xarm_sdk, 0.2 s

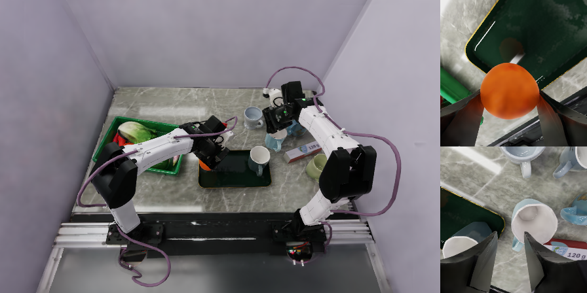R 388 -231 162, 46 25 -85, 48 -87 0, 42. L 265 33 103, 25 -26 -93, -71 -70 1, 75. Camera -124 9 863, 51 -3 -86, -2 -100 2
right.set_servo_cartesian([388.5, -231.1, 162.3, 179.9, -31.5, 29.1])
right.set_gripper_position(403)
left.set_servo_cartesian([265.5, 33.0, 103.1, 179.5, -21.0, -45.4])
left.set_gripper_position(719)

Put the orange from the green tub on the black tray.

right.set_servo_cartesian([395.8, -231.4, 163.1, 180.1, -31.9, 29.4])
right.set_gripper_position(405)
left.set_servo_cartesian([270.4, 24.2, 97.9, 180.2, -23.9, -45.7])
left.set_gripper_position(332)
